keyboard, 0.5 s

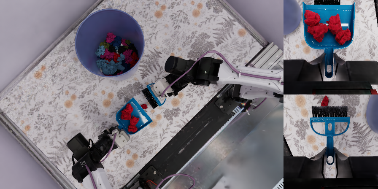R 114 857 74, -47 83 -30, -54 -1 84, 18. L -99 846 -107, 57 61 55, 63 11 -77, 21. Camera 970, 0 100 4, 100 0 0

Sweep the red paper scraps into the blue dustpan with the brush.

R> r1 x18 L> x21
